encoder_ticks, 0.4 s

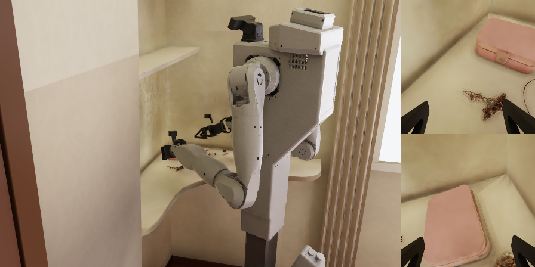R joints 17 -8 -2 113 -17 -36 14, 525 -195 124, 84 34 -43, 24 -93 -27, 89. L joints -14 17 -14 -114 2 33 20, 499 84 117, 72 -50 -48, -58 -81 -1, 75. Camera -704 1462 891, 56 -76 -34, -81 -59 0
2241,1960,2020,3336,1856,1642,2208,89,1893,2241,1887,751,2068,2428,2276,75

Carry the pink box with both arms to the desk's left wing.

2159,1922,2039,3241,1782,1606,2279,89,2052,2275,1771,866,2050,2440,2408,76
